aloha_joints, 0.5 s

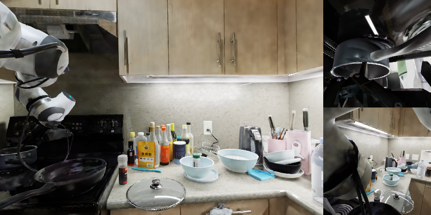R joints 21 37 29 -91 35 142 -84, 483 619 196, -17 67 -72, -98 -21 3, 85. Camera 25 -323 387, 92 40 -1, 40 -92 -2
[0.374, 0.647, 0.500, -1.584, 0.608, 2.474, -1.457, 0.96]

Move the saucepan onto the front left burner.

[0.399, 0.701, 0.514, -1.517, 0.589, 2.467, -1.494, 0.96]
